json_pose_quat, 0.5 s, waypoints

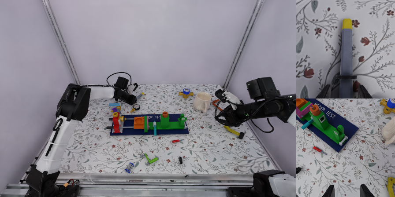R 249 -290 205, 50 44 -74, 66 -75 0, 33. L 570 132 21, 55 -37 -75, -56 -83 0, 36. Camera -173 6 660, 77 2 -64, 1 -100 -2
{"right": {"position": [0.249, -0.290, 0.205], "rotation": [0.126, -0.874, -0.330, -0.335], "gripper": 0.033}, "left": {"position": [0.570, 0.132, 0.021], "rotation": [0.103, 0.894, -0.275, 0.339], "gripper": 0.036}}

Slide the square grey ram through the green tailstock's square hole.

{"right": {"position": [0.249, -0.290, 0.204], "rotation": [0.126, -0.873, -0.331, -0.335], "gripper": 0.032}, "left": {"position": [0.569, 0.132, 0.022], "rotation": [0.103, 0.893, -0.278, 0.338], "gripper": 0.000}}
